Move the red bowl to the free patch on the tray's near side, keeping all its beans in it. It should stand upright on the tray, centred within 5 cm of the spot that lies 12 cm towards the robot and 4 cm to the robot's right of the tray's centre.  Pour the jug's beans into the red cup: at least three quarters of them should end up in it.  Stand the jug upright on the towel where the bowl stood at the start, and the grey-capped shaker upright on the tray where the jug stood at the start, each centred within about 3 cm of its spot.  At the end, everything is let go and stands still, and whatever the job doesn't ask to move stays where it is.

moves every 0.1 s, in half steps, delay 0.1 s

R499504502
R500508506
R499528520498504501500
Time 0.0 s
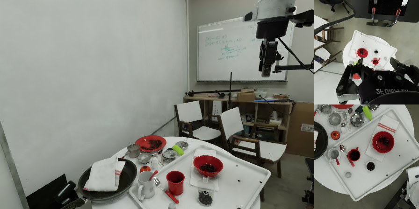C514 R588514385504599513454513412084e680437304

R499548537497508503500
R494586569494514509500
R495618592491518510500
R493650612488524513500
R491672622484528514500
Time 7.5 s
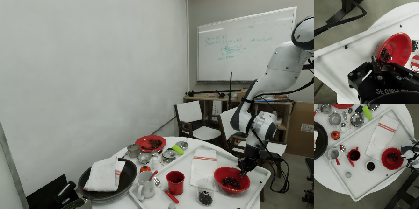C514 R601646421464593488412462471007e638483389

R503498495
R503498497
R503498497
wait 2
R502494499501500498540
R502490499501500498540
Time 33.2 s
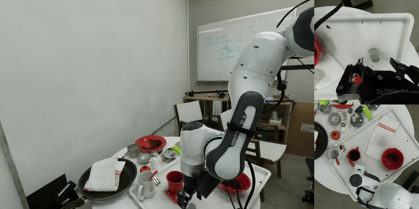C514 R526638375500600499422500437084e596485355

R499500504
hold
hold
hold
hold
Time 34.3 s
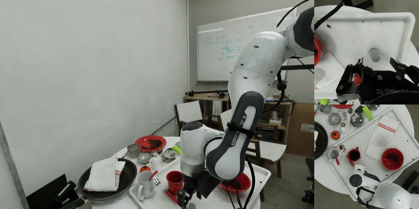C514 R526638376500600500422501437081e595486355

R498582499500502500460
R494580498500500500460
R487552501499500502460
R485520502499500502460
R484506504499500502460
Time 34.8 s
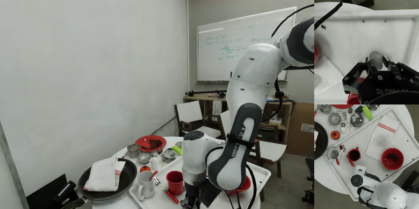C514 R528647375501600500422501437038e593491355

R488506505499500502462
R491502502498500499462
R494496500498500499462
R500482506
R506468510
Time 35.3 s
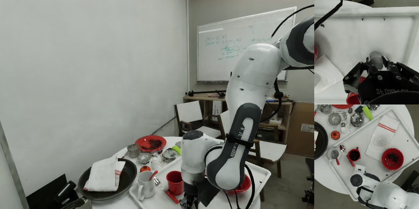C514 R526646376500600501422501437038e593491355

R530460535
R556456556
R581466579
R596478591
R598490590
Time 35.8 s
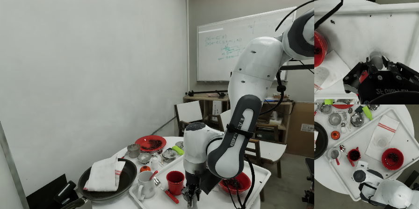C514 R531641385500600502421501439038e597487359

R592498582
R571508560
R551518540
R526526517
R512534503
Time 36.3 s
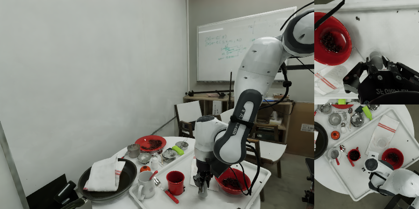C514 R547641401501600501421502439038e604485367

R501538496
R497540495
R496534499
R493528502
R490522506
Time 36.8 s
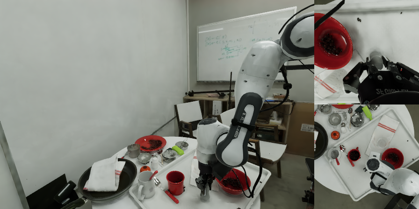C514 R548645399501600500421501439038e604487368

R490518508
R490518508
R492518506
R495518505
R495514503
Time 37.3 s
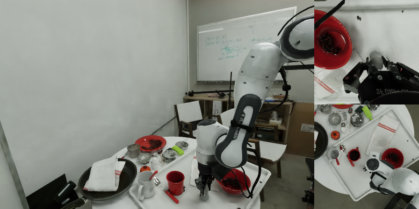C514 R547646400501600500422501438038e603488368

R498508501
hold
hold
hold
hold
R501498498499502502540
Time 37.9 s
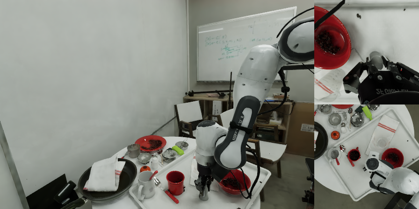C514 R547647400501600500422501437038e603489369

R501496498500502500540
R501474498500502500540
R501452498500500500537
R499412498500500500528
R502376494498500499519
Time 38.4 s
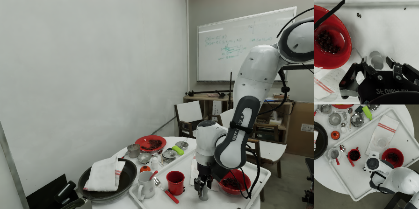C514 R546646401500600501422500437074e604487368

R509350488499500498510
R519338482497500495500
R527362476496502493500
R530392473494502492500
R533430469494502492500
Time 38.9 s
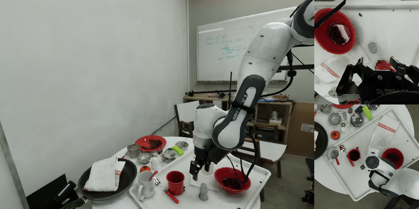C514 R543625404498600503422500437083e609475366

R530458471493502494500
R528474472493502494500
R524478473493502494500
R519478476495502495500
R516476477495502497500
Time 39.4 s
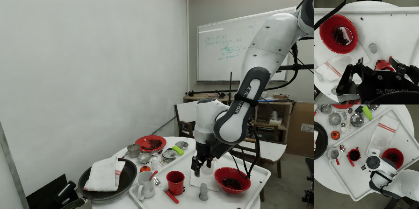C514 R545623403499600502422500437083e611471365

R516476479
R512480487
R510486492
R504494499
hold
